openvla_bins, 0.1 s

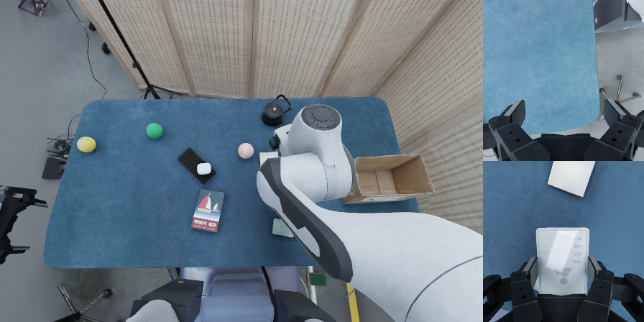R 146 54 690, 1 41 91, 93 -35 14, 53. L -467 146 487, 0 36 93, -11 93 -36, 85. Camera 833, 0 -36 -93

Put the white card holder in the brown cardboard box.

140 127 128 128 129 131 38 128 128 128 128 128 128 255
